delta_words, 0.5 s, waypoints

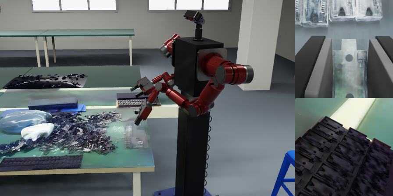R -97 761 2205, -85 41 -33, -46 -28 84, 78. L -65 813 1778, -51 86 -2, -3 0 100, 17. Camera 855, 0 34 94, 100 0 0

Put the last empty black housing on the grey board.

L right 4 down 8 tipaway 0 close 2
